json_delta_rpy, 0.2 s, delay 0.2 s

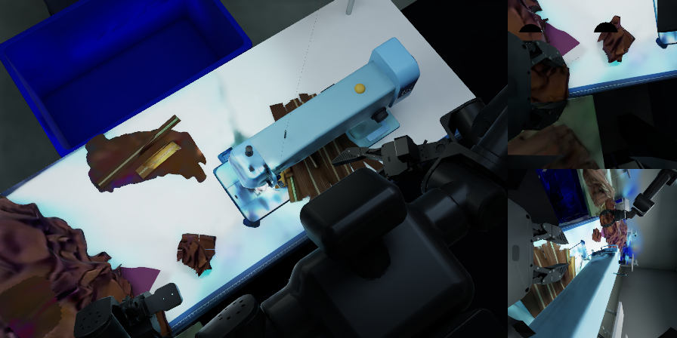R 229 -166 112, 43 75 -50, 87 -50 0, 54. L 194 371 2, -3 -17 -99, -99 17 0, 82. Camera -49 268 1531, 27 -18 -95, -56 -83 0

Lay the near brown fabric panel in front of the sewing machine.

{"right": {"grip": 0.51}, "left": {"position": {"x": -0.3, "y": -4.7, "z": 6.3}, "grip": 0.38}}
